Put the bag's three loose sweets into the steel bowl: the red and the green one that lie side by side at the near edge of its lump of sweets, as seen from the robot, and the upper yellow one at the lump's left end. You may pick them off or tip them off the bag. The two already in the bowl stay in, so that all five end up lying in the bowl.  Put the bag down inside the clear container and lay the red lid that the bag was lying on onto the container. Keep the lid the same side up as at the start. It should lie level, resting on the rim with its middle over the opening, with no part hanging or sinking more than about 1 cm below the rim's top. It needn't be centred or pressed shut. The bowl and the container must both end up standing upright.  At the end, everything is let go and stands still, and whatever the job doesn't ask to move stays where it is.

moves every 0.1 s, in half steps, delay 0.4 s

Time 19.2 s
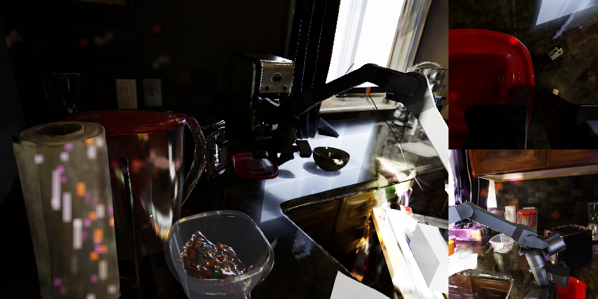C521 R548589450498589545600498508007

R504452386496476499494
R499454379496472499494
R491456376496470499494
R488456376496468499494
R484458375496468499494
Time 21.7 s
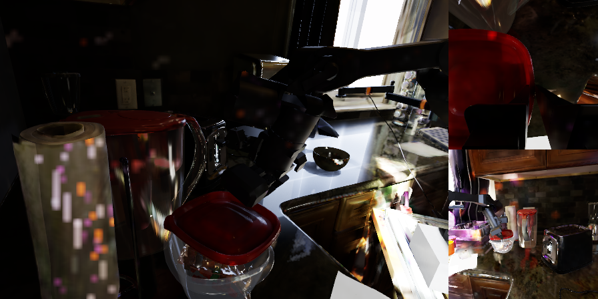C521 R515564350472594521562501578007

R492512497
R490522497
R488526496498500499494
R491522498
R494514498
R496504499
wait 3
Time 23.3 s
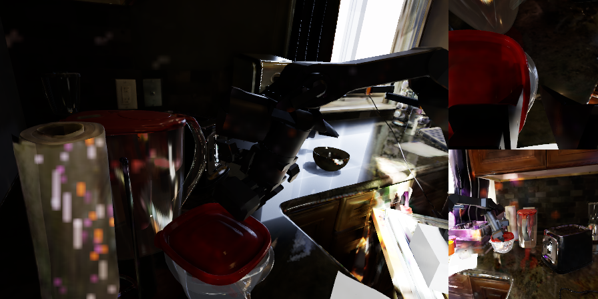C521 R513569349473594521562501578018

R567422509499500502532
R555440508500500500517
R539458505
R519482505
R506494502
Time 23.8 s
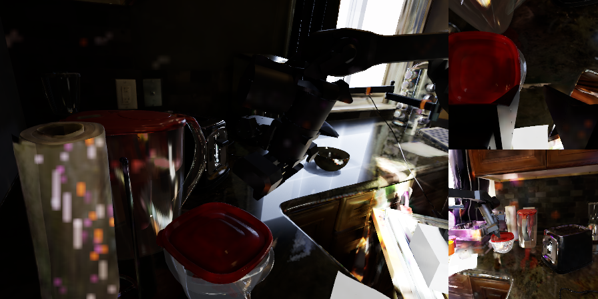C521 R521557349473594520562501578043

hold
hold
hold
hold
hold
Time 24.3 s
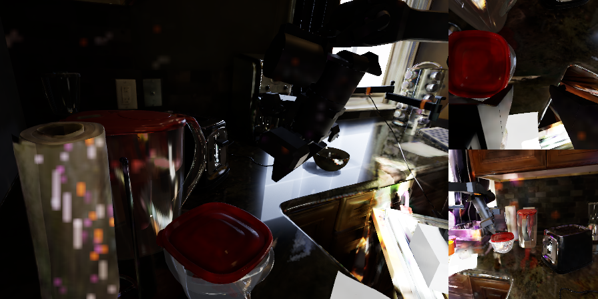C521 R528550350473594520562501578050

hold
hold
hold
hold
hold
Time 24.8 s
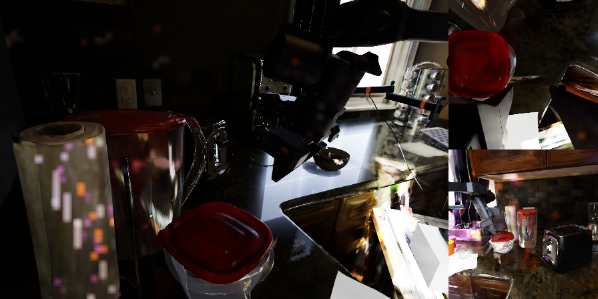C521 R528550350473594520562501578050

hold
hold
hold
hold
hold
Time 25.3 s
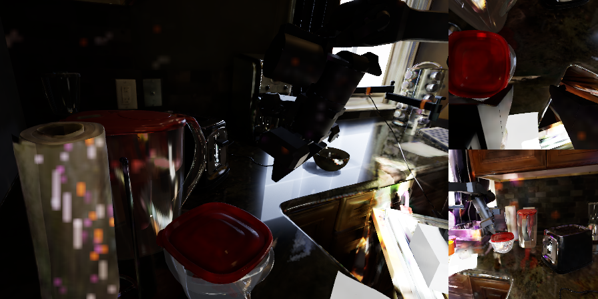C521 R528550350473594520562501578050

done
